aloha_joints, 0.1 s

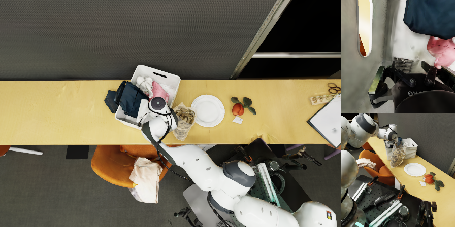R joints 36 79 -42 -50 50 122 131, 779 228 49, 12 5 -99, 75 -66 6, 88. Camera 455 310 1182, 26 -15 -95, -51 -86 -1
[0.629, 1.384, -0.738, -0.864, 0.871, 2.124, 2.292, 1.00]

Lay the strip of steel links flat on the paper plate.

[0.631, 1.401, -0.753, -0.850, 0.880, 2.112, 2.470, 1.00]
